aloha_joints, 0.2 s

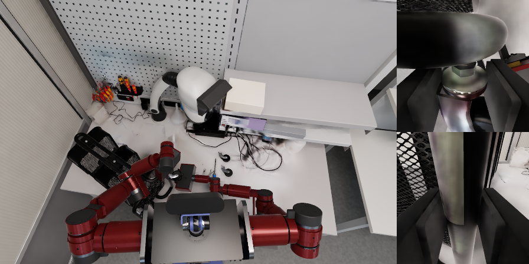R joints 133 -101 -2 55 7 3 -142, 353 147 241, 23 93 -28, 97 -24 0, 23. L joints -134 -111 152 -94 -44 132 -142, 324 140 358, -9 9 -99, 80 -59 -12, 30. Camera -95 -1 1496, 51 -2 -86, -4 -100 0
[-2.335, -1.931, 2.662, -1.644, -0.774, 2.301, -2.485, 0.39, 2.314, -1.761, -0.034, 0.953, 0.128, 0.060, -2.477, 0.30]

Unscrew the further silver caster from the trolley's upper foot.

[-2.335, -1.931, 2.662, -1.645, -0.774, 2.301, -2.485, 0.39, 2.314, -1.761, -0.034, 0.953, 0.128, 0.060, -2.477, 0.22]
